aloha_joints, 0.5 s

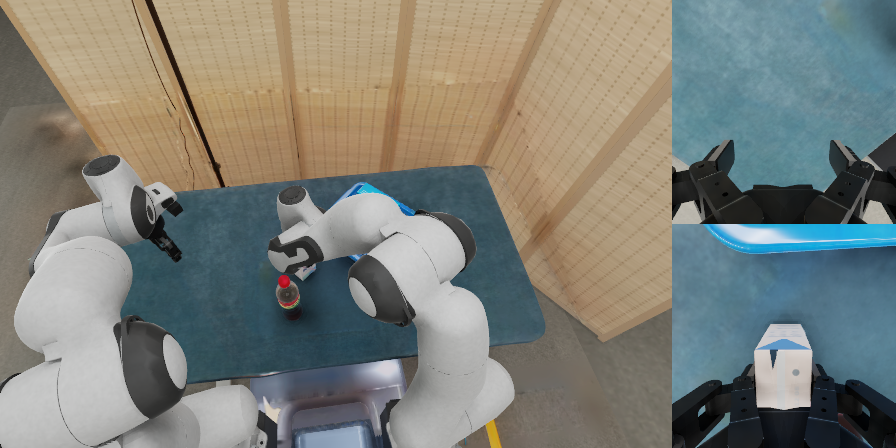R joints 23 22 8 -124 -6 145 37, 484 44 86, 0 0 -100, -73 -69 0, 37. L joints 12 -14 6 -137 2 123 15, 437 392 277, 0 0 -100, -68 -73 0, 85. Camera -97 -27 1148, 55 -3 -83, -7 -100 -1
[0.208, -0.237, 0.107, -2.390, 0.027, 2.151, 0.262, 0.99, 0.400, 0.378, 0.147, -2.163, -0.096, 2.536, 0.640, 0.44]

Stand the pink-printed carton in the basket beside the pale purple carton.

[0.208, -0.237, 0.107, -2.390, 0.027, 2.151, 0.262, 0.99, 0.396, 0.340, 0.153, -2.170, -0.085, 2.502, 0.633, 0.00]
